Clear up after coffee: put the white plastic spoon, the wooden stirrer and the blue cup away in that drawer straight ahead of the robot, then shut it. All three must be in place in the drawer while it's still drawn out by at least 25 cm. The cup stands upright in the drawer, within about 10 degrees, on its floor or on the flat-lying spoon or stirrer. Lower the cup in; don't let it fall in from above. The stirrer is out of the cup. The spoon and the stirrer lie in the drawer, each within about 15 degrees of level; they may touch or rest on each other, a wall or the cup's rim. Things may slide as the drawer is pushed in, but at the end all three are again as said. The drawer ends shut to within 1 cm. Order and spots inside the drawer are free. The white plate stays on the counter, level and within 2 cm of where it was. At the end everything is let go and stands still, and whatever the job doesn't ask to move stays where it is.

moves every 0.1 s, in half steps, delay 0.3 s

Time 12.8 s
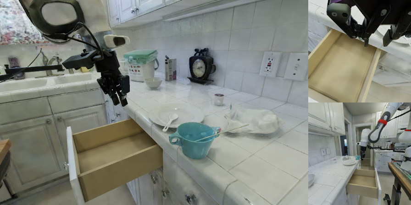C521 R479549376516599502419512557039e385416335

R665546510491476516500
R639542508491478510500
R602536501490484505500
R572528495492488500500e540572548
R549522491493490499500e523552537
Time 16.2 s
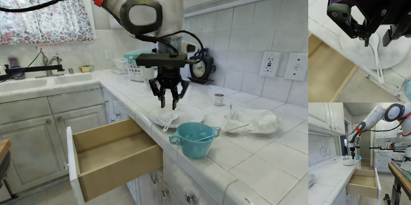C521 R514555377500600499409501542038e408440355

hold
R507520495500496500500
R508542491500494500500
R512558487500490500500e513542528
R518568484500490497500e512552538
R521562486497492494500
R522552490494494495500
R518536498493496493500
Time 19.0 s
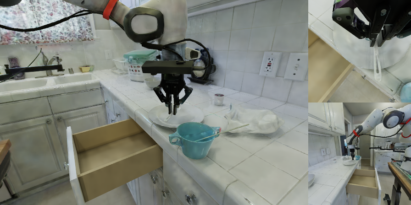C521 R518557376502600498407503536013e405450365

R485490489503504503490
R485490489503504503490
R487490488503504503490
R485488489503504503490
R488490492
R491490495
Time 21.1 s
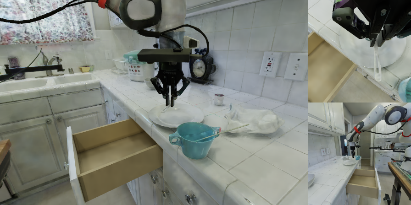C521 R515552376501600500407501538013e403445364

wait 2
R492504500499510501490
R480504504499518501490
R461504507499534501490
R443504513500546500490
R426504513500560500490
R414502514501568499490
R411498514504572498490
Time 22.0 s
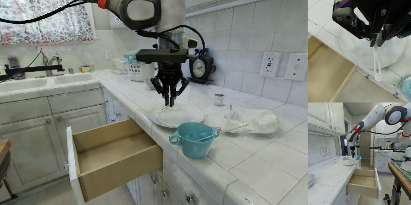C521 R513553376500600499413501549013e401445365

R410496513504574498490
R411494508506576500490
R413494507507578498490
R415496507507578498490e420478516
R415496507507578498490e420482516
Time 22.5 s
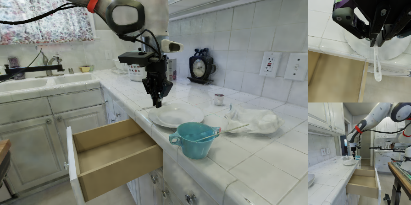C521 R502554380500600496441503581013e391443370

R415498507506576500490
R417500505506576500490
R420502505504576498490
R421502504504578498490
R422502502504578498490
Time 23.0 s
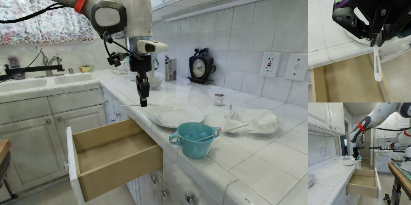C521 R489554382499600497484503599013e380441373

R424504501503578497490
R422504499501578499490
R422506499501576499490
R421506498501576499490
R421506498501576499490
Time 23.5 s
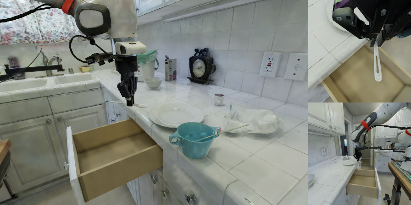C521 R477554385499600499531502595013e368440374

R418512498500578497490e406520511
R414516500500578497490e406524511
R422564499499570499490
R430608496500560500490
R458650489499540499490
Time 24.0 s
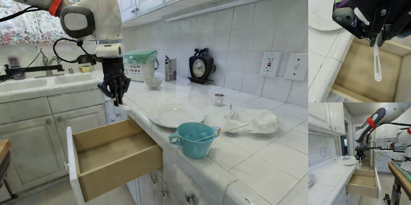C521 R464555388499600500571501571013e358441376

R482676481497526497490
R500688479497514497490
R513690482499510499490
R522676490e548634552
R525662496e543632542
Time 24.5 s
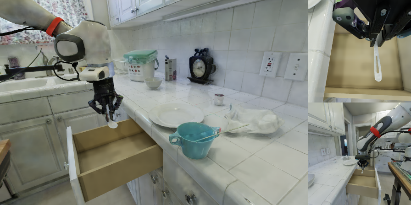C521 R454579390498600500586502551013e354452382

R523628499
R520602502501496496490
R517574505501496496490
R516556506504496496490
R513536506504496496490
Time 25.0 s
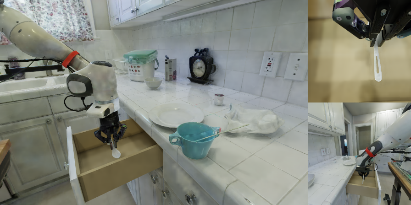C521 R456608388497600498588504548013e362471389

R513524504504496496490
R510510504504496496490
R510502504506498497490
R509498502506498497490
R509496502506498497490
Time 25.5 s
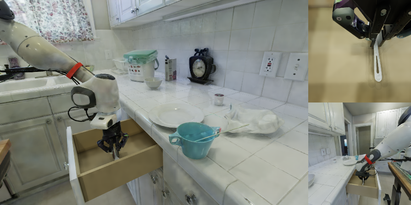C521 R456616388497600497587504549013e364479390

R509496502506498497490
R506496503506498497490
R504496501
R503496500
R500498497
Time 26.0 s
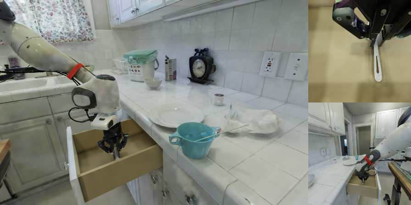C521 R457617389498600498587502549013e364480390

R498498496
R498498496
R497498497
hold
hold
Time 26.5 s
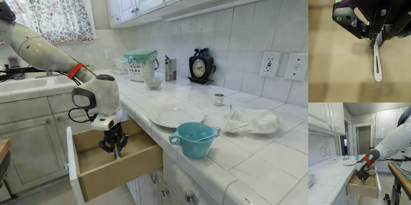C521 R458617389499600500587501550013e364480390

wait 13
R500498500500500500521
R500496500500500500521
R501480499500500500521
R501466499499500499512
R501430499
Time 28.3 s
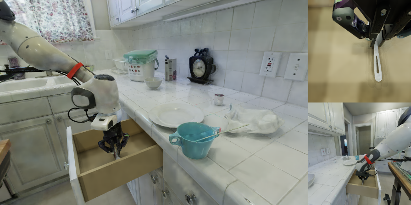C521 R457616389499600500587501550022e364479390

R499400499497498500500
R496364499497496500500
R487338499
R483324498497500503500e435396468
R479318497496502504500e433398461
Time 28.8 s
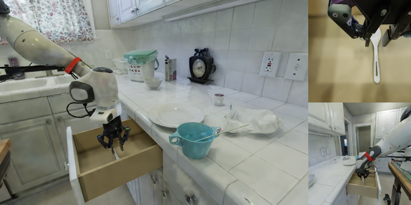C521 R460605389502600499586498552035e360472389

R476320494496502504500
R476324494496502504500
R487328488494502503500
R496328483493500502500
R524340465487496496500
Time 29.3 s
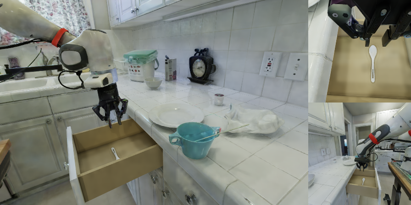C521 R460572390505600498584497554035e350456383

R549352450483492492500
R582386428477488487504
R605414415472482483500
R627446405469478480506
R648466397466474477500
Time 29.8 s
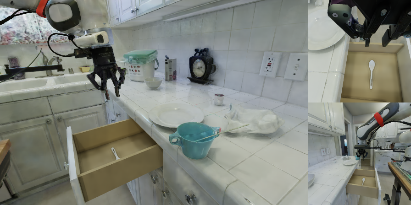C521 R466543383510599492582496558035e345445377

R659480391463474475505
R664490392462474473500
R662494394461474472505
R662496396459474474500
R662498399462476476500
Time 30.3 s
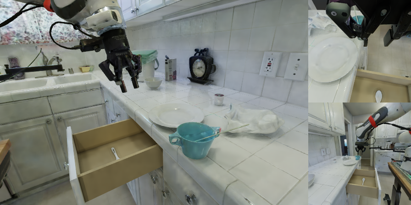C521 R489535365526595482572493569044e355447379

R664500401466478477500
R656504409474480481500
R646508417478484485500
R622508438483486489500
R601508457485490492500
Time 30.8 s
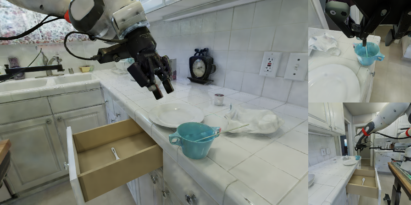C521 R515534345543585470561497579047e372453381

R569506481488492495500
R545506498491494495500
R531506507493494496500
R524506509494496497500
R523504505493496499500
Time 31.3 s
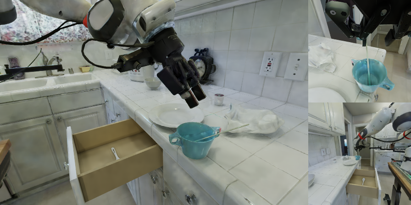C521 R529535335548581467558499581047e386457380

R521504503494496497500
R520504499494498497500
R514504497
R510502495
R504500498
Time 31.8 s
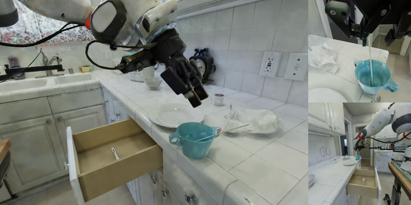C521 R531535337549580467557499583047e387459381

hold
R497498503
R497498503
R496498502
R496498502
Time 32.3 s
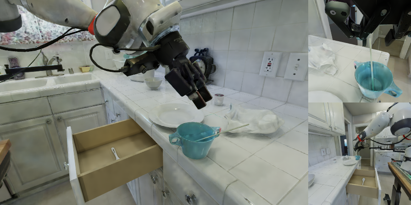C521 R533535336550579465556501583047e388462381

R496498502
R496498502
R496498502
R496498502
R496498502
R496498502
R494500500
R496502499
R494502497
R496502499
R496502499
hold
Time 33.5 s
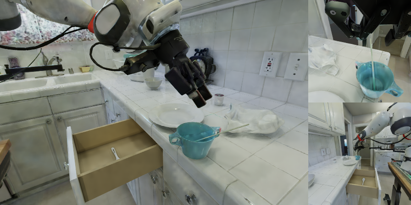C521 R533535336550580466556500583047e388461381

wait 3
R508510494
R519520488
R537538474499498501494
R558552463499498501494
R570560459499496499493
R579560458
R575558465497496494500
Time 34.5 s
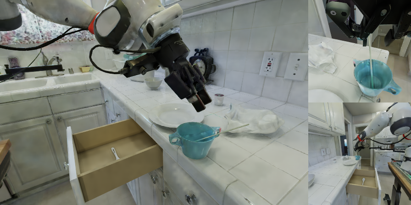C521 R533539334548581466557501582041e391462380

R568556473497496494500
R557546482495496493500
R550540486495496493500
R541528491495496493489
R535518494495496493489
